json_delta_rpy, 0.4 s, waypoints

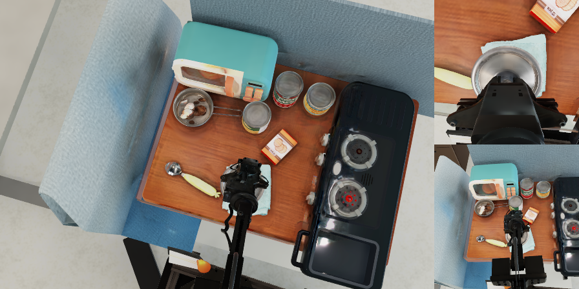R 273 30 62, -2 1 -100, 12 -99 -1, 16. Camera 147 46 1039, 20 6 -98, 28 -96 -1

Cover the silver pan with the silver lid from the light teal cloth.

{"arm": {"position": {"x": 77.6, "y": 79.9, "z": 40.6}, "rotation": {"roll": -0.2, "pitch": -1.8, "yaw": 10.6}, "grip": 0.00}}
